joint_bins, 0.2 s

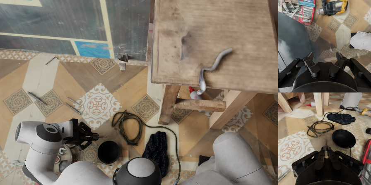R joints 36 70 -53 -75 27 84 94, 549 -337 45, -66 -24 -71, -37 93 2, 7. L joints -1 -42 -1 -153 1 114 45, 335 271 327, 4 2 -100, -100 5 -3, 85. Camera 301 -171 1057, 9 -39 -92, -98 -22 0

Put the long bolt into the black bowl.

143 111 117 105 132 135 125 0 128 128 128 128 128 128 128 255
